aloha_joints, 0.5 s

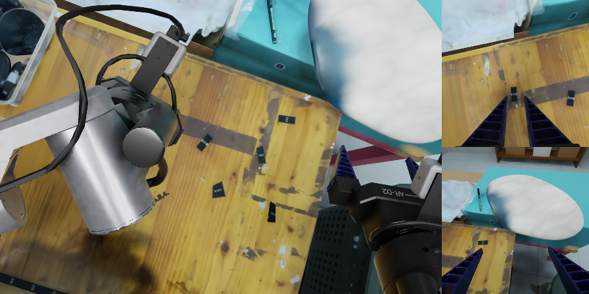R joints -8 -48 30 -121 -1 50 -40, 436 -220 128, 81 12 -58, 15 -99 0, 102. L joints -32 29 -40 -98 18 74 50, 426 107 43, 46 -10 -88, -20 -98 0, 27. Camera 281 89 704, 17 -15 -97, 28 -94 19
[-0.553, 0.500, -0.694, -1.704, 0.321, 1.291, 0.869, 0.26, -0.143, -0.834, 0.530, -2.113, -0.021, 0.877, -0.701, 0.99]

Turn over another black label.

[-0.865, 0.363, -0.620, -1.228, 0.610, 1.501, 1.032, 0.26, -0.143, -0.834, 0.530, -2.113, -0.021, 0.877, -0.701, 1.00]
